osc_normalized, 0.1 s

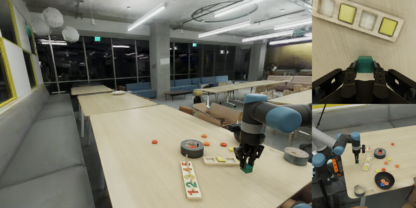R 324 -113 61, 0 0 -100, -53 -85 0, 30. Camera 195 563 477, 68 -69 -24, -72 -70 -3

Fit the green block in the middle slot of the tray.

[0.123, -0.087, 0.002, 0.000, 0.000, -0.115, 1.00]
